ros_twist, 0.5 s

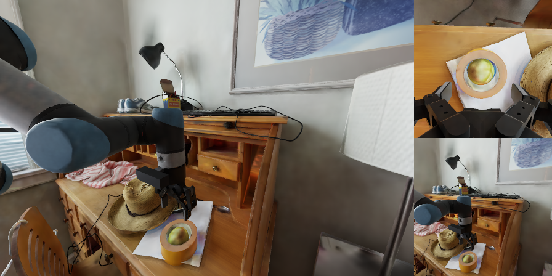R 444 -430 143, 3 0 -100, 0 100 0, 85. Camera 196 -695 436, 83 52 -19, 53 -85 1

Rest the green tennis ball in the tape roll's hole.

twist: {linear: {x: 0.001, y: -0.001, z: 0.003}, angular: {x: 0.00, y: 0.00, z: 0.00}}
gripper: {position: 0.085}
